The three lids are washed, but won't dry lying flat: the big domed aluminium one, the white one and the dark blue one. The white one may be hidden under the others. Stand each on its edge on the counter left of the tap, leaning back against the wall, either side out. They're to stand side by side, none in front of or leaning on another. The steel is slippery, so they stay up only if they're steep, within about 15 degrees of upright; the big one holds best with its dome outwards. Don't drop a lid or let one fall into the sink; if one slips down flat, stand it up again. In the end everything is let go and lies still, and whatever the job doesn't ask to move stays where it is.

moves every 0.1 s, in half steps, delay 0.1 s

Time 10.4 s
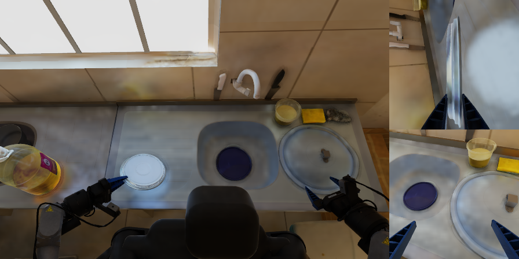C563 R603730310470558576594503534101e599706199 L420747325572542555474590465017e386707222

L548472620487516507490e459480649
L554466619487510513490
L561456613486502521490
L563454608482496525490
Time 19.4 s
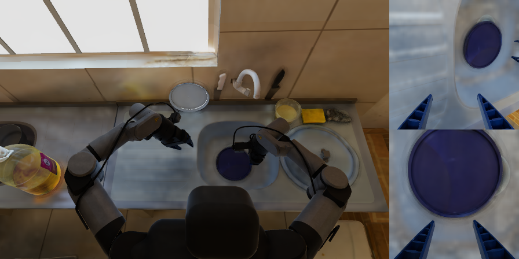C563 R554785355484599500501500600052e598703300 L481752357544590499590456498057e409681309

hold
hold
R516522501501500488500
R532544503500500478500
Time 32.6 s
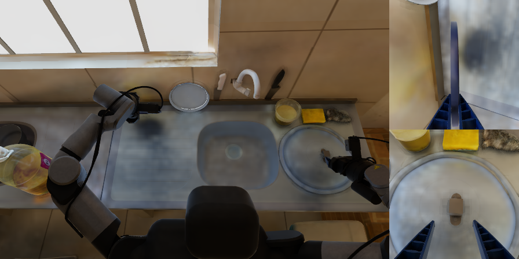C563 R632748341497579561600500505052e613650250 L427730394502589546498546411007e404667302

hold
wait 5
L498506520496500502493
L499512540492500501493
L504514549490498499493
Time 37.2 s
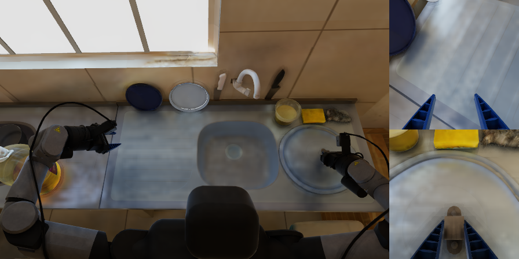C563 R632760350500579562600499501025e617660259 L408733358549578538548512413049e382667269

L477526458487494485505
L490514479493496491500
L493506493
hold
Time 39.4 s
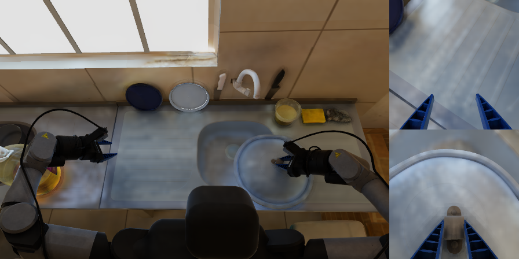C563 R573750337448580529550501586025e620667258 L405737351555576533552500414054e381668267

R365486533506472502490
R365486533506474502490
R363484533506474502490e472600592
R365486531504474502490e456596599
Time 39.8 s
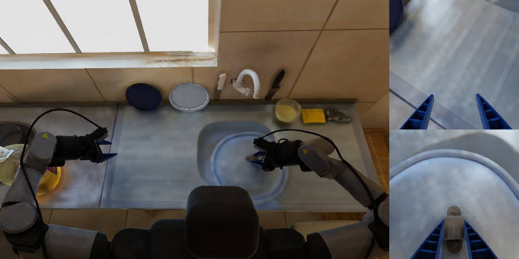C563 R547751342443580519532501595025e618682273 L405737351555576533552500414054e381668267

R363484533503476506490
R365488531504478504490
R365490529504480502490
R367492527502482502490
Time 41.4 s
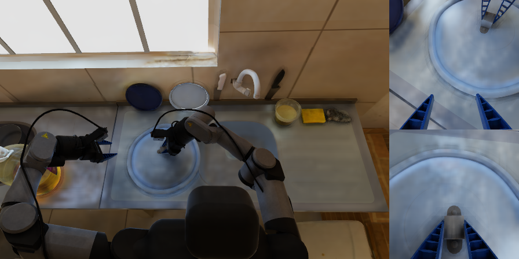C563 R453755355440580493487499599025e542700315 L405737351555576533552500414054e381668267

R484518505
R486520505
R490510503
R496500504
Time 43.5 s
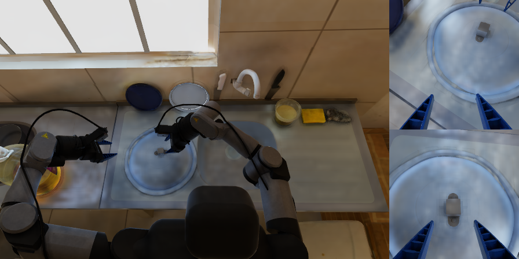C563 R460748356438578494489500599054e551699316 L405737351555576533552500414054e381668267

R606488461501512508506e648516478 L528508502500508502500
R612494455501514510506e650518460 L554514507500518502500
R619502450499514508507 L581516511500526500500
R614500451499514508500 L587518511500528502500
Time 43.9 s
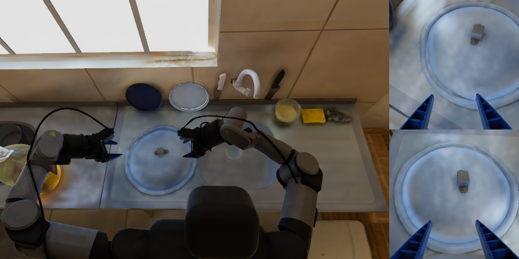C563 R481744349433574501499498600060e579701311 L412739351557577528545500411054e382669270

R612500451499514510505 L593520512500528502500
R612500451497516510500 L593520514500528502500
R602502458497514508505 L591520512500528502500
R587500463499512506500e571500414 L589518512502528502500
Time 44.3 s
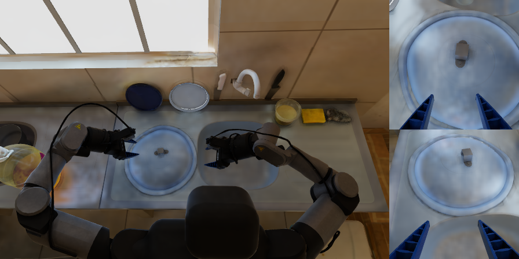C563 R506742340428569508511499599067e604702293 L432745354560578515524500403054e385674281

R565502471500510504500e548502434 L569512510502522500500e517528542
R544502478498506504500 L552508506500516500500e513526531
R521502488 L522506504500508500500
R506502495 L508502501
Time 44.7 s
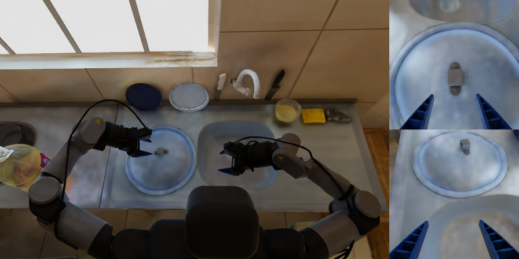C563 R515742336427567512515499599069e613701282 L443747355561579508513500401054e388677288

hold
hold
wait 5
L510516501500498500495
L520534504500498500495
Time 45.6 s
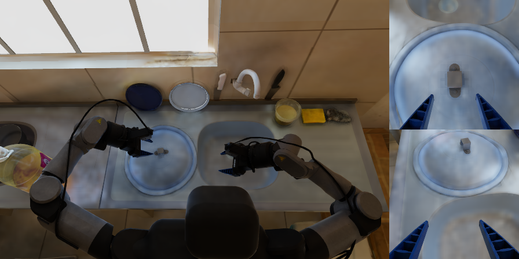C563 R516743335427567512515500599069e613701281 L443747355561579508512501401053e388678289

L524542498498500500493
L522538498498500500495
L520532500498500500494
L518528500
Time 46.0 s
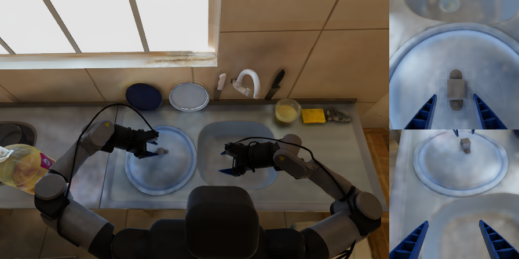C563 R516743335427567512515500599069e613701281 L448755356562578508513500401045e389681291

L516526499500500500495
L516524499
L508516497498500500460
L502506498498500500460
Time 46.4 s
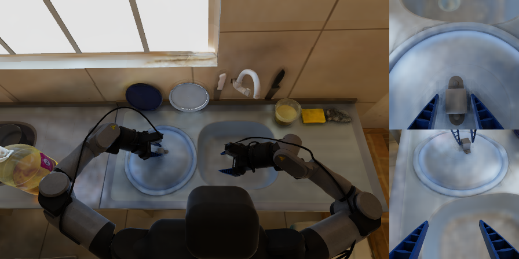C563 R516743335427567512515500599069e613701281 L451758356562578508513501401033e390683292

L500502498500500500474
L500502498500500502476
L498502500500500502476
L498502500498500500476
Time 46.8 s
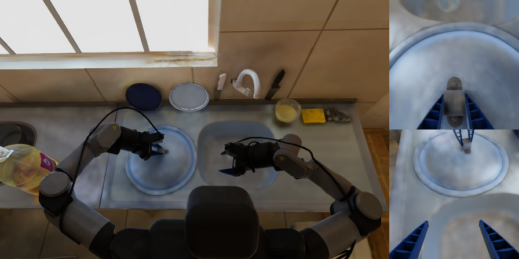C563 R516743335427567512515500599069e613701281 L452759356561578508513501401024e390683292

hold
hold
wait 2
L498478498
L496454500
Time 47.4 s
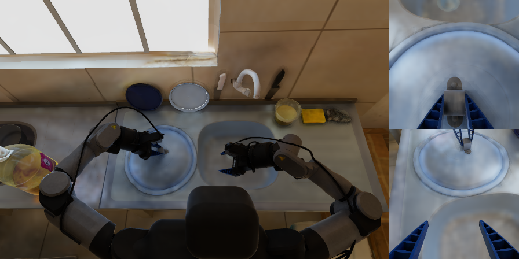C563 R516743335427567512515500599069e613701281 L451758356561579507513499401024e390682292

L473438508512498499490
L452432516520498498490
L422432518526496498490
L408432520530494499490
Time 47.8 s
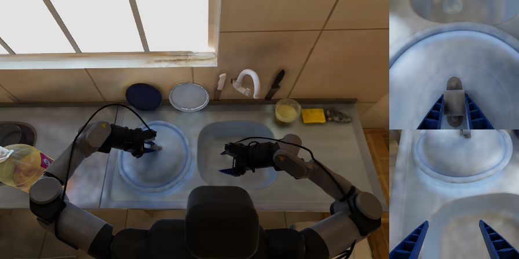C563 R516743335427567512515500599069e613701281 L442746357562577516513510401024e386677284

L399436528534486497490
L399438534537484495490
L397442537537478493490
L394444543537470489490
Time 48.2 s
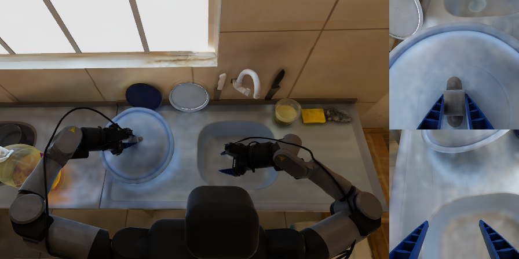C563 R516743335427567512515500599069e613701281 L424736362561569538522531407024e382672273

L396452543536466483490
L398456544534462481490
L404466540530460476490
L413470537528460474490
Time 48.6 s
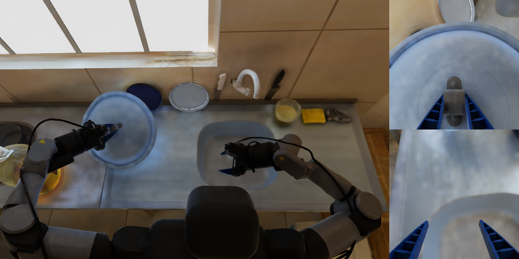C563 R516743335427567512515500599069e613701281 L402725373555544571552549430024e380669265

L419478535527462470490
L425478534525464468490
L433486533521464466490
L437486531521466464490
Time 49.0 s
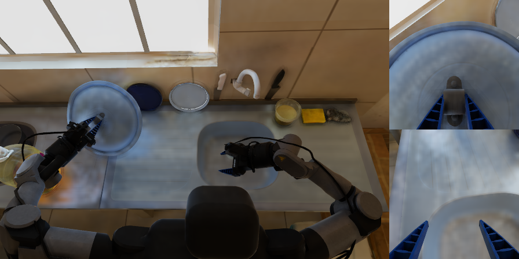C563 R516743335427567512515500599069e613701281 L387721379542521588576545453024e379672264

L441488529521468462490
L443490529521468460490e492556503
L449492530520470457490e494562503
L444490527522468456490
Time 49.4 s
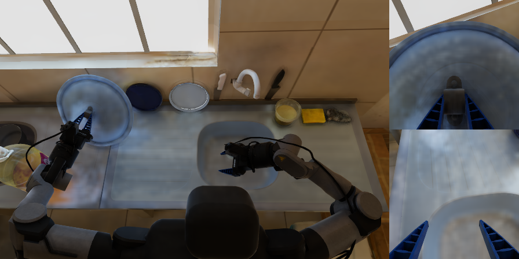C563 R516743335427567512515500599069e613701281 L374720386519496598596521482024e379682267

L448494526520472455490
L455490528520474455490
L455490528518474453490
L460492527518476453490
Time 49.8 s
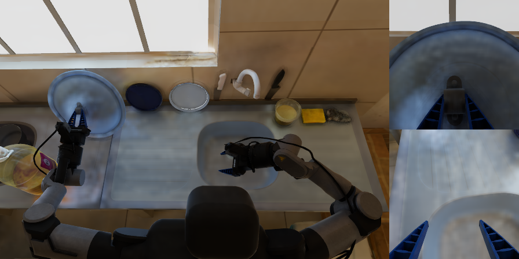C563 R516743335427567512515500599069e613701281 L365721391498483599600493501024e379693269

L460494527518478453490
L462492527518480451490
L464492527518480451490
L468494527518480451490e520548520
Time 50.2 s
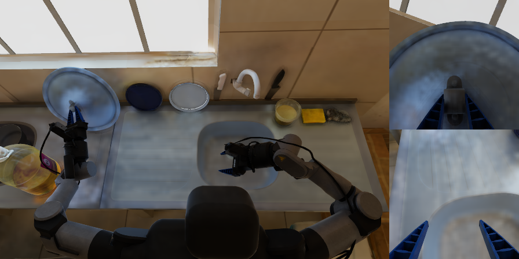C563 R516743335427567512515500599069e613701281 L356723395475478594590458514024e382703273

L470496528516482449490e520546520
L466498525516484449490
L466498523514484455490
L472496524514486457490
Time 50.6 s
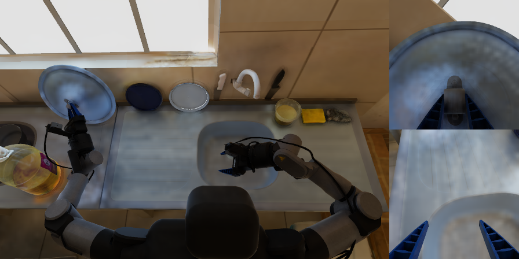C563 R516743335427567512515500599069e613701281 L350726400456483588566427519024e386711277

L480492518513490467490
L485490513510492479490
L491488507505496490490
L496486504
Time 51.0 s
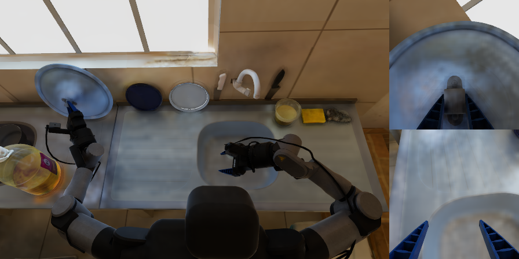C563 R516743335427567512515500599069e613701281 L347728403447488584548414518024e389713281

L496486502
L496484500
L496484500
L498488500
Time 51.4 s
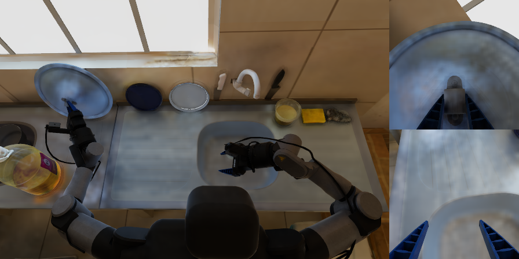C563 R516743335427567512515500599069e613701281 L346727403447488584548414518024e389713281

L500494500
L500496500
hold
hold
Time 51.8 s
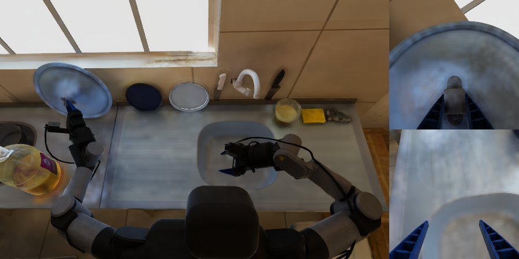C563 R516743335427567512515500599069e613701281 L346726403447487584548414518024e389713282

hold
L499510514
L500522526
L506532529
L506532527
L504526518
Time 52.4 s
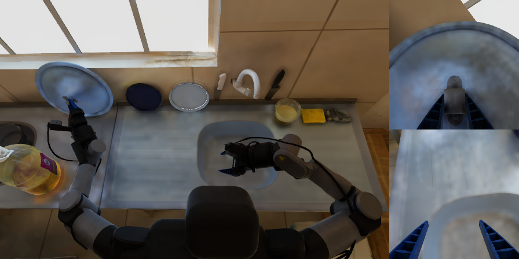C563 R516743335427567512515500599069e613701281 L346730409447486583548414517024e394716287

L505526510
L506524504
L506524502
L506524501496502498536
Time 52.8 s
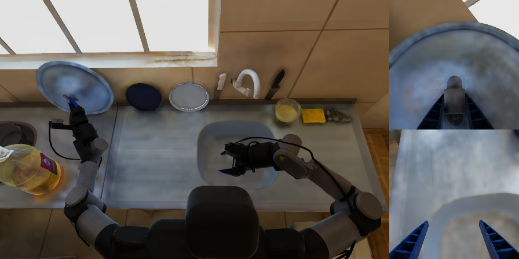C563 R516743335427567512515500599069e613701281 L346730410446485583548414516024e396717290

L506524501496502498536
L506522499496500500530
L502516498496500500510
L502510500
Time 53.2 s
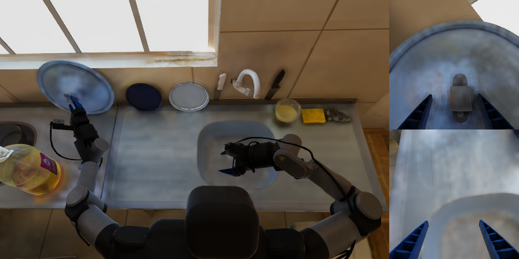C563 R516743335427567512515500599069e613701281 L346732410446486583548414517058e397717290

L502504500
hold
hold
hold
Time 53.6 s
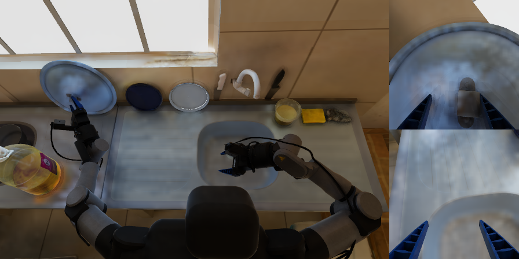C563 R516743335427567512515500599069e613701281 L347733410447487584548414517059e397718290

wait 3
L500498498500500500516
L502498498500500500516
L504498496500500500519
L506496495500500500511
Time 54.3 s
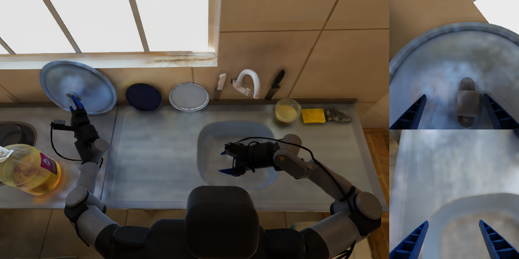C563 R516743335427567512515500599069e613701281 L347733410447488584548414518076e396718289

L507496491500500500506
L507498491
L516502473
L526504458
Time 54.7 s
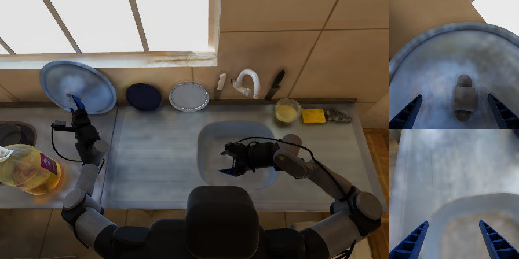C563 R516743335427567512515500599069e613701281 L349732407447487584548414518084e394717286

L532508451
L535506447
L537500441
L537496437
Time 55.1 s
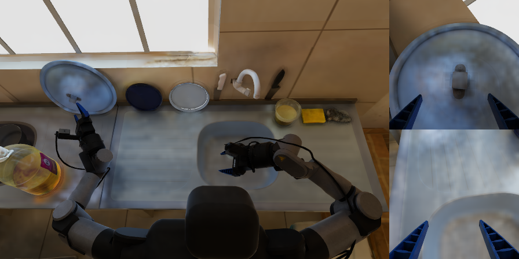C563 R516743335427567512515500599069e613701281 L356733397447487584548414518084e388716276

L544488425
L551480416e473480434
L551478418e477480438
L545480421
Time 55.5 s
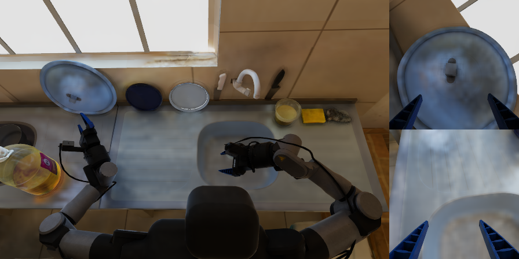C563 R516743335427567512515500599069e613701281 L365729382447487584548414517084e382712265

L533486441
L526492458
L514496479
L504498494
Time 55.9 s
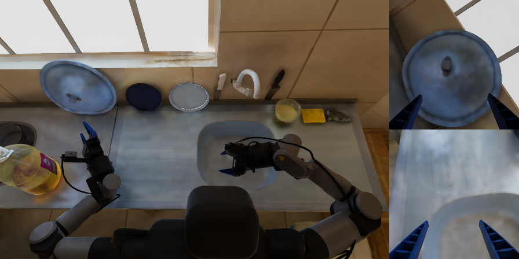C563 R516743335427567512515500599069e613701281 L371727370447488584548414518084e380708258

hold
hold
hold
hold
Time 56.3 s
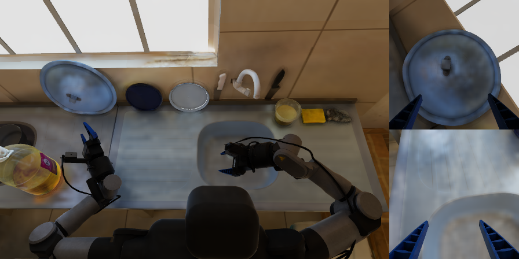C563 R516743335427567512515500599069e613701281 L372727370447488584548414518084e380708258

hold
hold
hold
hold
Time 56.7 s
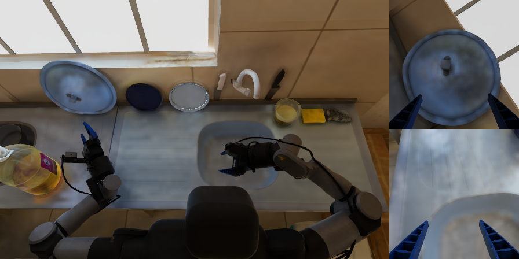C563 R516743335427567512515500599069e613701281 L372727370447488584548414518084e380708258

hold
hold
hold
hold
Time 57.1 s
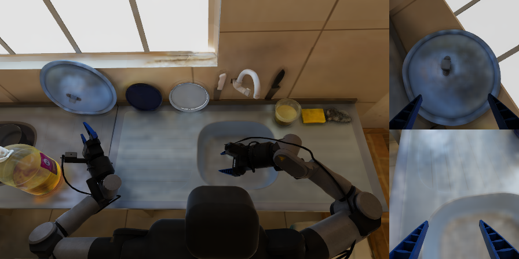C563 R516743335427567512515500599069e613701281 L372727370447488584548414518084e380708258

done
